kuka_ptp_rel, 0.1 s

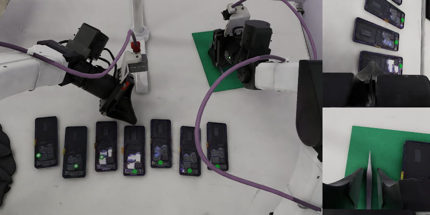R joints 3 123 66 24 -12 -7, 530 -246 22, 81 26 -53, 30 -95 -1, 24. L joints -28 119 77 -26 59 26, 291 -9 60, -24 -84 -48, -83 -7 55, 0. Camera -2 4 722, 44 -11 -89, -2 -99 11

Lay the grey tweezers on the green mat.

R: PTP_REL {A1 -0.03, A2 -0.19, A3 -0.19, A4 0.24, A5 -0.06, A6 0.01}
R: GRIP(26.2)
